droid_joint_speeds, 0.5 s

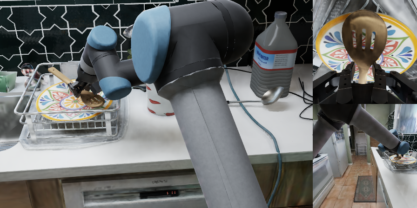R joints -225 -46 78 -158 -84 161, 493 714 131, 34 48 -81, -89 44 -11, 34. Camera -444 169 694, 83 25 -50, 29 -96 0

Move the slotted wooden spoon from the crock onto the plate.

[0.00, 0.00, 0.00, 0.00, 0.00, 0.00, 1.00]
